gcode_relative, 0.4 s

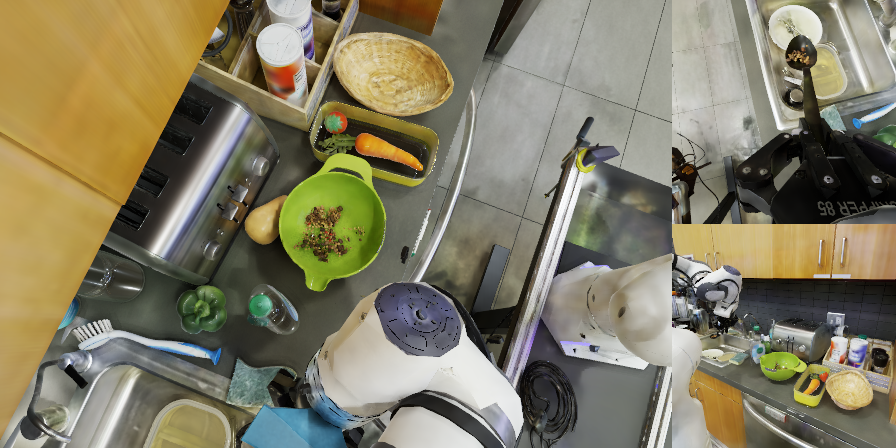R 416 338 208, 17 49 -86, 96 -26 4, 18. Camera 416 204 871, 8 -21 -97, -93 -36 0

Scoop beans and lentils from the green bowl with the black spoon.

G91 G1 X42.3 Y13.5 Z-12.5 A-6.1 B-1.4 C1.9 S0.0
